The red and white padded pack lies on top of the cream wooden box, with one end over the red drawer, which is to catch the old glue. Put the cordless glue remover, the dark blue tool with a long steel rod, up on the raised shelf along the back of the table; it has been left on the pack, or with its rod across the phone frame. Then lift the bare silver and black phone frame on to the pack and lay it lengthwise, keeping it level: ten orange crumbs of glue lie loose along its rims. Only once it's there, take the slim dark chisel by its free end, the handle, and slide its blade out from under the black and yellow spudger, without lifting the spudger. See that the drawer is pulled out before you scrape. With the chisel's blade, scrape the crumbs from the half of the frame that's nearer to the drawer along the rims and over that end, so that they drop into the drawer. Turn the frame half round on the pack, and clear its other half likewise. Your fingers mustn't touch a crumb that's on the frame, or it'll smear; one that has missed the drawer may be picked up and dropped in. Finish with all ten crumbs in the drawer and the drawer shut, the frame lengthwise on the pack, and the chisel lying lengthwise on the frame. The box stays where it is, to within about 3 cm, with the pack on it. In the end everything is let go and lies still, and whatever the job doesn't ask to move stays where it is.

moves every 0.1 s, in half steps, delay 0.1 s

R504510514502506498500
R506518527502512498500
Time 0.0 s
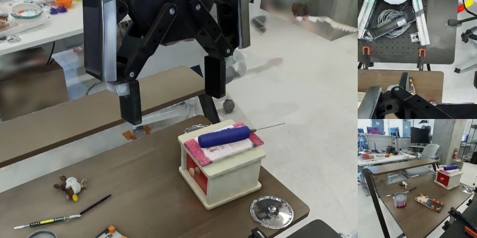C538 R499560319504597476420489441089e577497248

R512536551505524495500
R517548570507534493500
R519546568507532493500
R520550572505534493500
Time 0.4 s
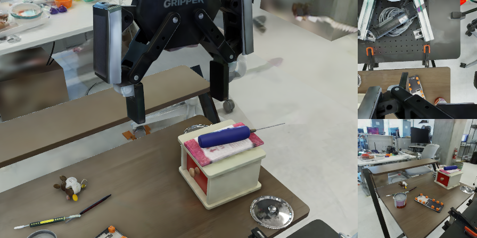C538 R500564325503597477414491450089e574496249

R520550576507536491500
R520548572507536491500
R520550576507538491500
R520552578509538493500
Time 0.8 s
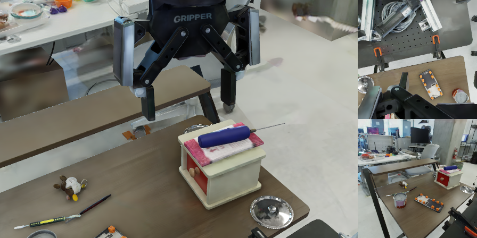C538 R502572335503598478406495465089e570494252

R520550576507536493500
R520552576507538493500
R521552580507538491500
R520548576507536491500
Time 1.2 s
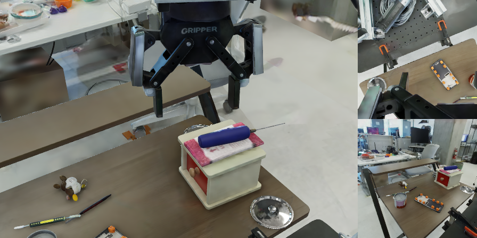C538 R504579345502598481402498480089e566492257

R520550578507538493473
R521552580507538493473
R520548576507536493476
R520550578507538493485
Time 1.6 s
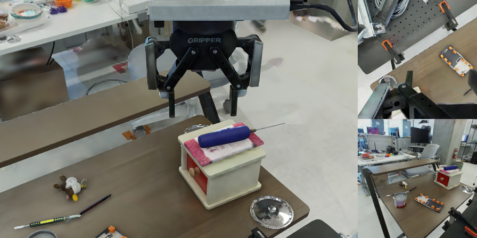C538 R507586355501599483400501499077e561491263

R521550582507540493494
R518546578507536493500
R519546582505538493500
R518546586505538493500
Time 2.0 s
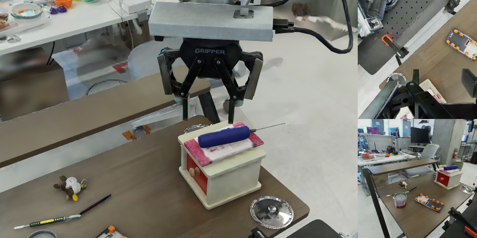C538 R510595365501599486402503517062e558490271

R517542584505536493500
R518544588505538493500
R516548591505538495500
R516544587505536495500
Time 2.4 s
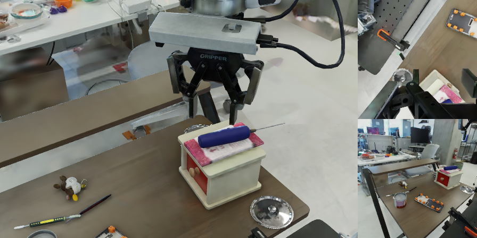C538 R513603376501599488407505537062e554490281

R518546588505538495500
R518548590505540495500
R518546586505536495500
R518548588505536495500
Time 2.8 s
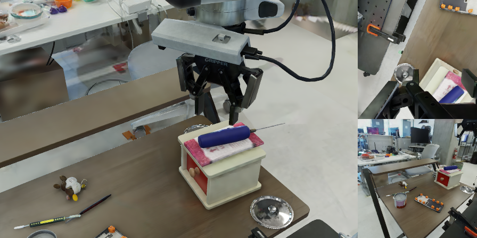C538 R516611387500600491416505554062e552492292

R518550590505538495500
R516546587505536495500
R518548590505538495500
R519550592505540495500
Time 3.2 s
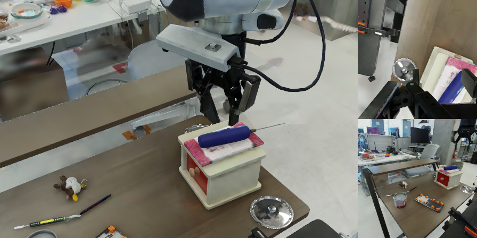C538 R518618397499600493428504569062e550495302

R518548588505536495500
R518550590506536497500
R519552592506538497500
R518548588506536497500
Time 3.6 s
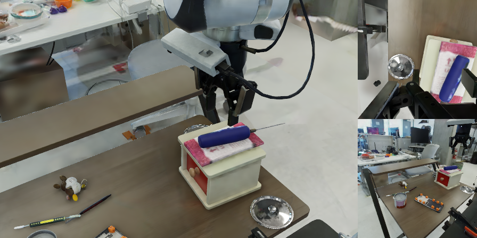C538 R520625407499600495440504580062e548498311

R515544583506534497500
R512538573506530497500
R510532565504526499500
R507524556504522499500
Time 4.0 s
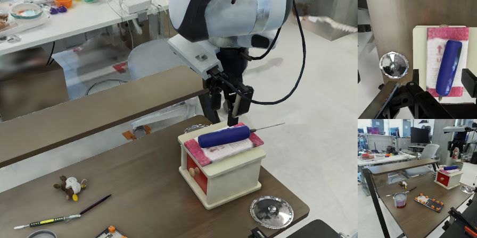C538 R523633417500600498455502589062e546504320

R506518548504518499500
R502512540502514500500
R501508534502512500500
R501508532502512502500
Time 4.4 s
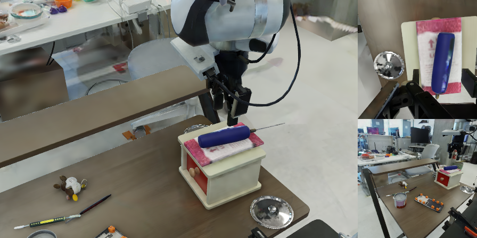C538 R525636422500600499462501593062e546507325

R503508530502512502500
R503510530502512502500
R501510530502512502500
R498506527502510502500
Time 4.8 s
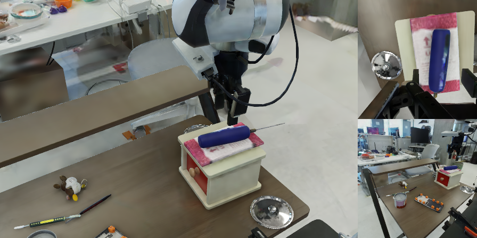C538 R525638425500600499466501594062e545509326

R498502523502508502500
R497500519
R496498515
R496498515
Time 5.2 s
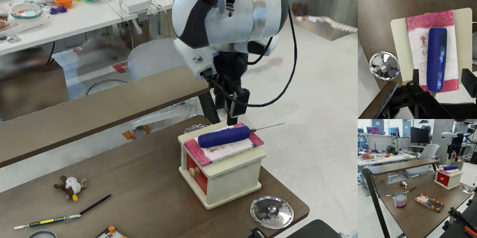C538 R525639426500600499468501595062e545510328

R498498512
R498498511
R497500509
R499500504
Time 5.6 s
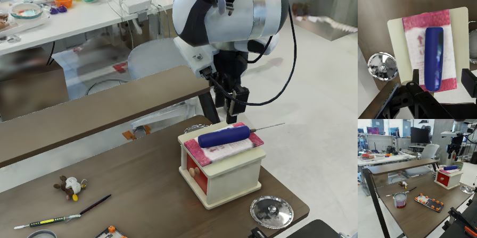C538 R525638427500600500469500595062e545510328

hold
hold
hold
hold
R506512499
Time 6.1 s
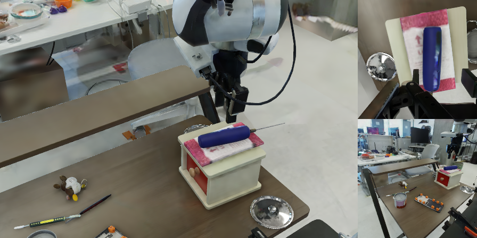C538 R525638428500600500470500595062e545510328

R512526498
R516546499
R518558499
R518560499
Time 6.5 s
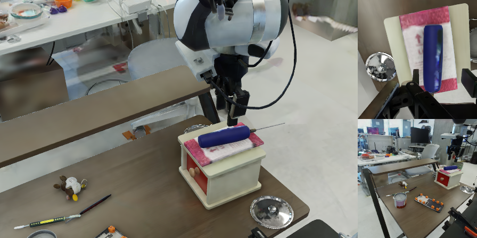C538 R526642428500600500471500596062e544512330

R512542498
R508534499
R504526499
R504522499
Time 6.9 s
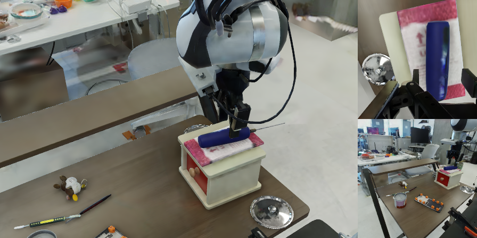C538 R528649428501600500471500596062e544515333

R504522499
R504520499
R502518500
R502518500
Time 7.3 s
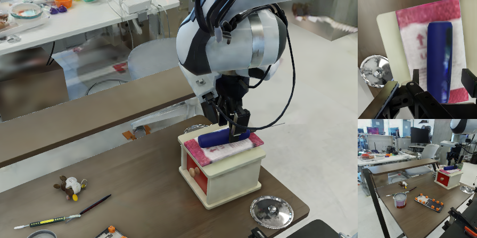C538 R528652428501600500472500596062e543516334

R502518502
R502514502
R502510502
R502504502
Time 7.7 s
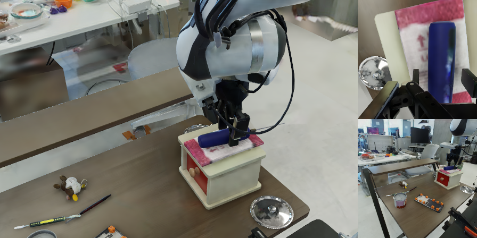C538 R528655428501600500472500596062e543517335

hold
hold
hold
hold
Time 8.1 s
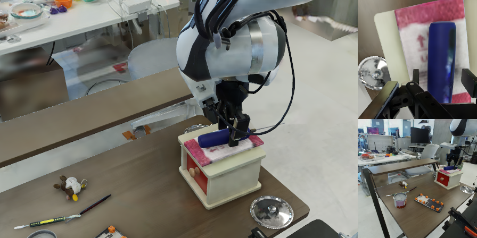C538 R528655428500600500470500596062e543518335

hold
hold
R496500499
R496500499
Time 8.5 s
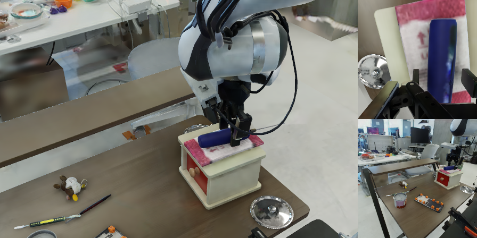C538 R529655428500600500470500595062e544518336

hold
hold
hold
hold
R500500500500500500460
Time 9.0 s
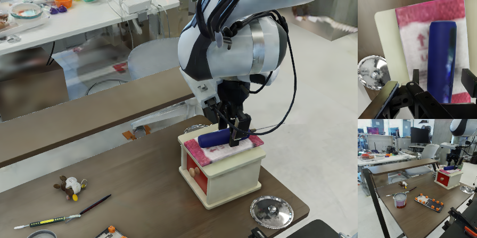C538 R528655428500600500469500595062e544518336

R500500500500500500460
R500500500500500500460
R500500500500500500460
R500500500500500500460
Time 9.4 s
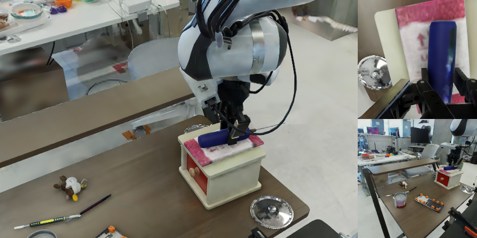C538 R528655428500600500470500595041e544518336

R500500500500500500467
R500500500500500500467
R500500500500500500467
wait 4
R500484500
R500468500
R498440500
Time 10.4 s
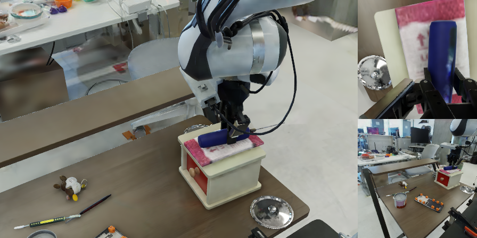C538 R528655428500600500470500595034e544518336

R496416499
R473414506500498500490
R447422512500494502490
R449446508
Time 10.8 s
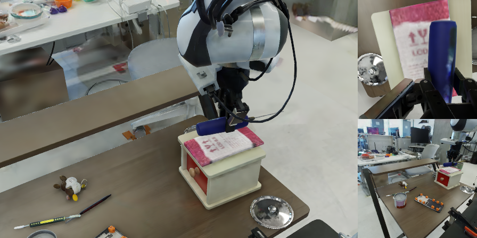C538 R526647431498600503469497595034e544515333

R437470514498494500490
R432486519500494500490
R422494529500492500490
R439500524
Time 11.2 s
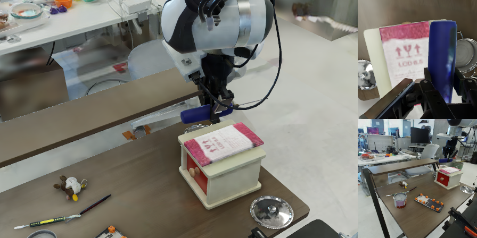C538 R517642435496600506465493593034e542515333

R436504530500496500490
R433506535502496500490
R423504541502496500490
R438502532
